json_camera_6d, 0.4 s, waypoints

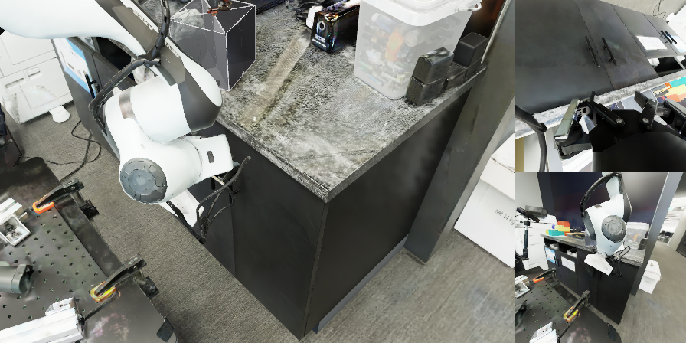R -98 -53 953, 18 -18 97, -83 -55 5, 88. Camera 1028, 0 -68 -73
{"arm": {"position": [-0.098, -0.053, 0.953], "rotation": [-0.524, 0.813, 0.253, -0.832, -0.553, 0.054], "gripper": 0.088}}

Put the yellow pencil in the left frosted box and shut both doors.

{"arm": {"position": [-0.125, -0.086, 0.885], "rotation": [-0.524, 0.817, 0.242, -0.834, -0.549, 0.051], "gripper": 0.088}}
